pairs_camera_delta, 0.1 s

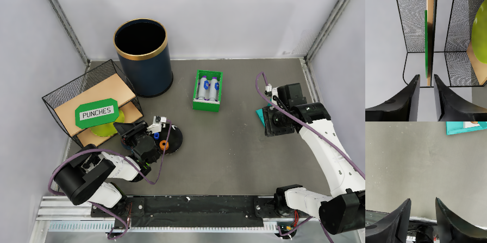R 321 33 870, -5 7 100, 99 -16 6, 37. L -239 15 902, -58 -70 41, 3 48 87, 22. Camera 965, -3 -48 -87

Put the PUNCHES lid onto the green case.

R: position x=+0 y=+0 z=+0 | L: position x=-5 y=-3 z=+3 rotation rx=+0.0 ry=+0.2 rz=+0.4 grip=+1
